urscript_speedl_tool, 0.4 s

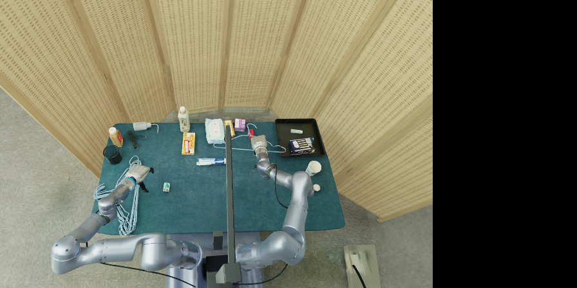R 257 1287 676, -22 98 1, 6 1 100, 3, tips -8 100 113, -23 110 142, -25 78 87, -35 84 69, -49 88 54. L -306 1184 442, 25 97 -4, 11 1 99, 89, tips -13 64 151, -8 140 159, 12 71 98, 28 78 86, 43 81 74. Camera 1413, 2 87 49, 100 -2 0

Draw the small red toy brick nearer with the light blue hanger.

speedl(in_tool([-0.032, 0.073, 0.026, 0.00, 0.00, -0.01]), a=5) # right
rq_move(255) # right
set_thumb([0.000, 0.000, 0.000]) # right
set_index([0.000, 0.000, 0.000]) # right
set_middle([0.000, 0.000, 0.000]) # right
set_ring([0.000, 0.000, 0.000]) # right
set_little([0.000, 0.000, 0.000]) # right
speedl(in_tool([-0.002, 0.001, -0.001, 0.00, 0.00, 0.00]), a=5) # left
rq_move(8) # left
set_thumb([0.000, 0.000, 0.000]) # left
set_index([0.000, 0.000, 0.000]) # left
set_middle([0.000, 0.000, 0.000]) # left
set_ring([0.000, 0.000, 0.000]) # left
set_little([0.000, 0.000, 0.000]) # left
